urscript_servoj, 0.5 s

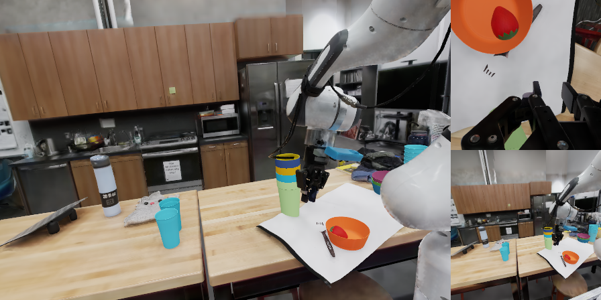R joints -15 -23 14 -156 27 127 -36, 358 45 132, -7 27 -96, -26 92 28, 34. Camera -222 447 479, 94 -24 -24, -27 -96 -10
servoj([-0.2590, -0.4023, 0.2409, -2.7246, 0.4720, 2.2205, -0.6343])
rq_move(158)

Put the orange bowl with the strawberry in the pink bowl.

servoj([-0.4408, -0.4155, 0.0262, -2.7946, 0.2907, 2.1950, -0.9149])
